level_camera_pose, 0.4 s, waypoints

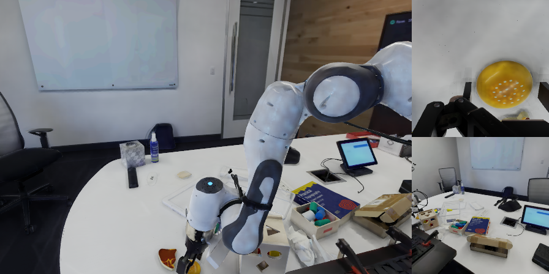R -30 668 563, -15 98 9, -53 0 -85, 80. Camera 681, 1 35 94, 100 -3 0
R492667391485598509447500415080

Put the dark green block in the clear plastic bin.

R501650407490599505454500411080
